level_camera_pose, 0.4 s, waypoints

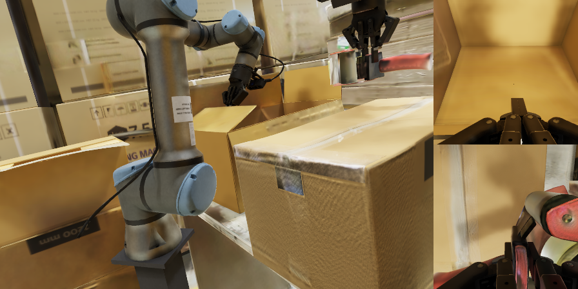R 398 6 762, -1 100 5, -55 -4 83, 18. L 22 104 1003, -47 82 -32, 56 -1 -83, 1. Camera 389, -4 20 98, 98 18 0
R599502441499600505445496583018 L505526501453582468556499417001

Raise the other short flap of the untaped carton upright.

R594502465496600508412492546000 L486509488453582468556500417000
